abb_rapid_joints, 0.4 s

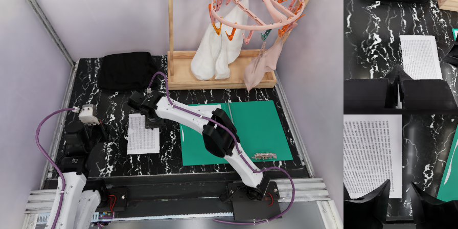R joints 56 135 121 -66 16 54, 287 80 70, 32 -3 -95, 0 -100 3, 36. L joints 2 37 23 -13 13 -8, 260 275 147, 87 -19 -45, -9 -97 23, 0. Camera -104 20 899, 48 -1 -88, -4 -100 -1
T_ROB_R: MoveAbsJ [55.9,135.4,121.0,-66.3,16.3,54.1], vmax, fine, tool0;
T_ROB_R: g_MoveTo 35.8;
T_ROB_L: MoveAbsJ [2.1,37.3,22.8,-13.2,12.9,-8.5], vmax, fine, tool0;
T_ROB_L: g_MoveTo 0.0;

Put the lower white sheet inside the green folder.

T_ROB_R: MoveAbsJ [55.0,136.0,119.8,-64.3,15.2,52.9], vmax, fine, tool0;
T_ROB_R: g_MoveTo 36.0;
